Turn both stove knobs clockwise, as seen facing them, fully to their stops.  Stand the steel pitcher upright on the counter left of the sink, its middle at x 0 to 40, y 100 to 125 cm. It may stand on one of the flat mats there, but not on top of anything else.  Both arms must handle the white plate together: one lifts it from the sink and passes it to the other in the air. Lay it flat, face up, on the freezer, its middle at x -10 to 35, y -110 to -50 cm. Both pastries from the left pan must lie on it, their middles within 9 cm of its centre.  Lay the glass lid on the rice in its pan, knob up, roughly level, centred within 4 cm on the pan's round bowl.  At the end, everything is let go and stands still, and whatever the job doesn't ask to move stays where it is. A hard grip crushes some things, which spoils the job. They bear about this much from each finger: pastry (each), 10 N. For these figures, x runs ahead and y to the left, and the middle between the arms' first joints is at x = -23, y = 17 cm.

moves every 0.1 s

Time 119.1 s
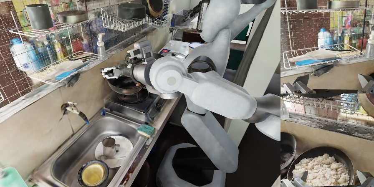C534 R569579604421561504508503600090e664529518 L470577408433526569572499570090e600590345

R500514494500500496494 L506511507498502502493
R500527488500501493494 L512523514497505504494
R499534484500501491489e503503493 L516529518497506504490
R499535483499500491493e506505496 L516529518497506503493
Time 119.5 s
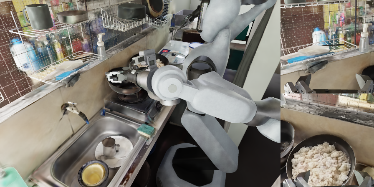C534 R570589600428569506510502600081e664528516 L475585412436526572576506565081e603593346

R497532482499499492490 L516528519497506503490
R498533483500500491493 L515528519497506504493
R499534483500501490489e501501497 L516528519497506504489
R500535483499500490492e505503501 L516528518497506504492
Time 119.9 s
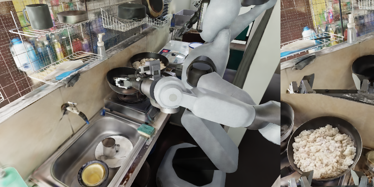C534 R569603594438578506511501599069e663528514 L481597419441526576580514558070e607598348

R498533482499499492489 L516528518497506504490
R499533483500500491493 L516528518497506504493
R500534483500501491490 L516528519497507504490
R499534483499501491493e495497504 L516528519497507503493
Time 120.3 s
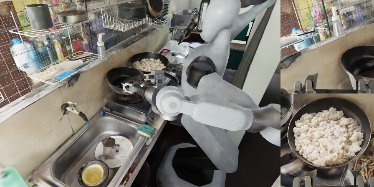C534 R569617588448585507512499599057e661527514 L487609426446526580584522549058e610602350

R500535482498501491490e494496507 L516528518497506503490
R499534482498501491494 L516527518497506504493
R500535483498502491491 L516527519497506504489
R500534483499502491494 L516527519497506504492
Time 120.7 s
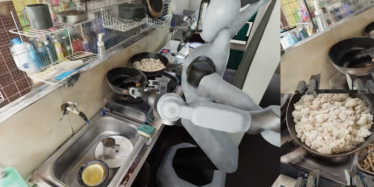C534 R569630582459591507515499599046e656524518 L493620433451527583586530540047e613604352

R501534482498502491492 L516527518497506504490
R501535482497503491495 L516527518497506504493
R501535483497504492493 L516527518497506504490
R502535483497504492495 L516526519498506504493
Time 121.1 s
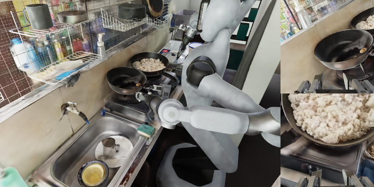C534 R569644577470595506521500598038e647519523 L499632439457529585587538531036e615606354

R502535483497505492494 L516526519498506504491
R502535483497505492500 L516526519497506504494
R502535483496506492500 L516525519497506504491
R502534483495507492500 L516525519498507505494
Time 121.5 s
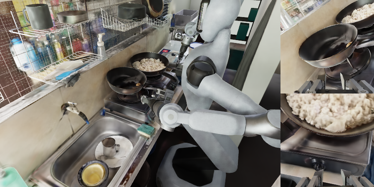C534 R569658571480598505531502595034e633516532 L505643446463531587586546521026e615609354

R503535484495507492500 L517525518498507505492
R503535485496507493500 L517525518497507505495
R503535484496508493495 L517525519497507506493
R503534483495508493495 L517524520498507506495
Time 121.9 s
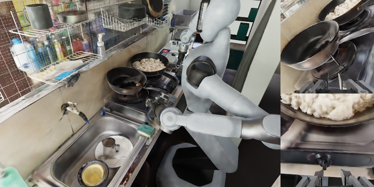C534 R570672566490600501543504590031e616516545 L511655453469533589583555509018e615613354

R503534484495508493495e463514539 L517524520498507505493
R502534487496508493500e464518540 L517524519498507506495
R500520492498504496500 L517523519498508506494
R500506497 L517523519498508506500
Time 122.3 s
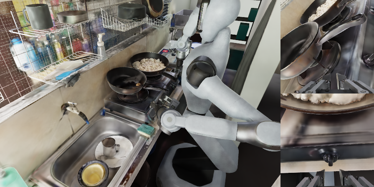C534 R571683561497600497551504586027e605521556 L518665460476535591578563497011e614619356

L517524519498508507500e502522508
Re506502505 L517524518498507507500e503522510
Re507502506 L516524518498507507500
L517524519498508506500
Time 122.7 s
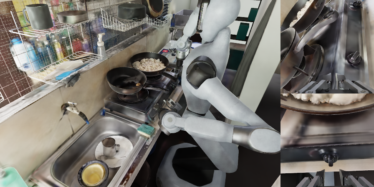C534 R570683561497600497551504586027e606522557 L524676467482537591569570485010e614627359

L515521517498507506500
L513518514498505505500
L511514512499504504500e494503497
L506507508500503502500e488495489
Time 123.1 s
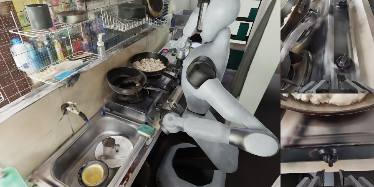C534 R570683562497600497551504586027e606522558 L529683472486538591562575478010e614631360

Re507503506 L507508505499503501490
Re508503506 L506510505499502502490
L505508506500502502500e490497492
L504506504500502501500e485493486
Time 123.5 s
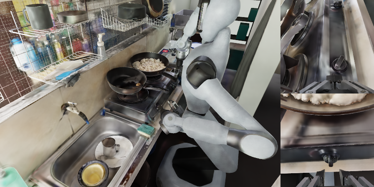C534 R570683562497600497551504586027e608522559 L530686474488538592559577476000e611630358

L506507502499502500500
L504506502499501501500
L502505503499501501500e488494490
L502504503e483492486
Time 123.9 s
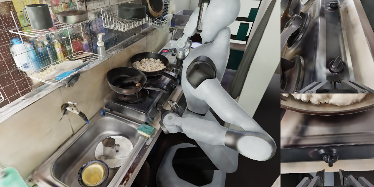C534 R570683562497600497551504586027e608522559 L531687475489539591558577474000e607629355

Re506503505 L505506502499502501500
Re507503506 L503505501
L501502501e491496493
Le491495493
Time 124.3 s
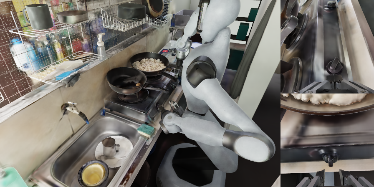C534 R570683562497600497551504586027e609523560 L532688476490539591557578473000e604627352

L502502499
hold
hold
hold
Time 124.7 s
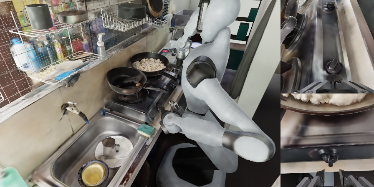C534 R570683562497600497551504586027e610523560 L532689476490540591557578473000e603627352

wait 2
L500501502
L500503504
L500503505e487500493
L500503505e484498492
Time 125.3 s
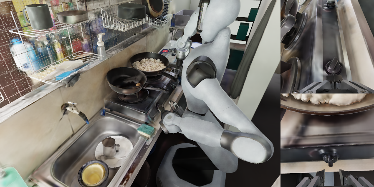C534 R570683562497600497551504586027e610523560 L532690477490540591557578473000e601627351

L502503505
L501503505
L500503505
L500503505e489502496
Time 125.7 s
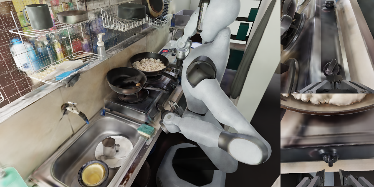C534 R570683562497600497551504586027e610523560 L533691479490540591557578473000e598628350

L500503505e488501495
L501503505
L500503506
L500502505
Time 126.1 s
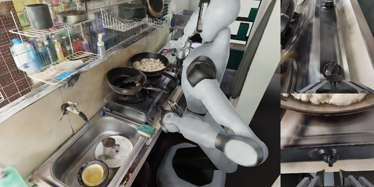C534 R570683562497600497551504586027e610523560 L533692481490540591557578473000e595630349

L500503505
L500503505
L500503505
L500503505e494504500
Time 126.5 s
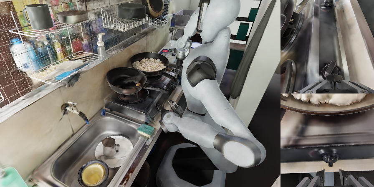C534 R570683562497600497551504586027e610523560 L533694483490540591557577473000e594632350

L500503505e494505500
L501503505
L500503505
L500503505
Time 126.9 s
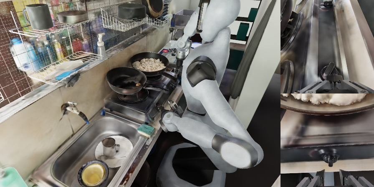C534 R570683562497600497551504586027e610523560 L533695485490540591557578472000e593634350

L500502505
L499502504
L498502504
L498502503
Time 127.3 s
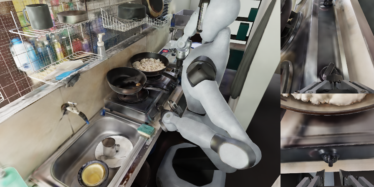C534 R570683562497600497551504586027e610523560 L533696486490540591557577472000e592636351

L499501503
L499502503
L499502503
L498502503
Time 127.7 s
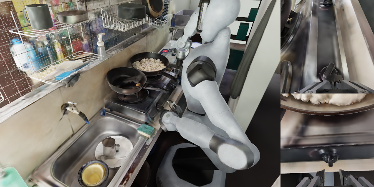C534 R570683562497600497551504586027e610523560 L533697487490540591557578472000e592637352

L498502503
L498501503
L499501503
L498502503
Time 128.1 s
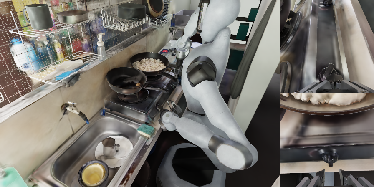C534 R570683562497600497551504586027e610523560 L533697488491540591557577472000e591639352

L500500500
L500500500500500500500
hold
hold
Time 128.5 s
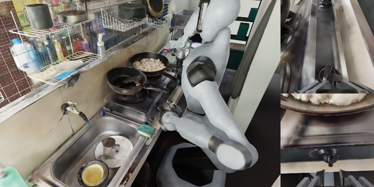C534 R570683562497600497551504586027e610523560 L533698488491540591557577472000e591639352

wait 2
L498498499
L497496497
L498497497
L499497497
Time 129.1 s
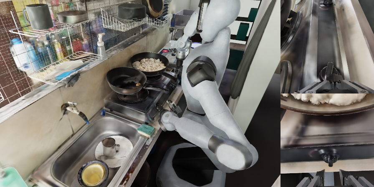C534 R570683562497600497551504586027e610523560 L532697487491540591557577472000e591638352

L499495497
L499496498
L499496499
L497495500
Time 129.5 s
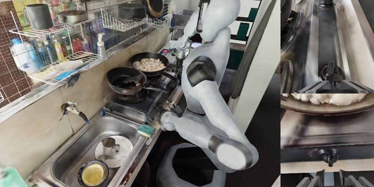C534 R570683562497600497551504586027e610523560 L532696487491540591557577472000e591637351

L496494502
L496492503
L496492504
L497492505
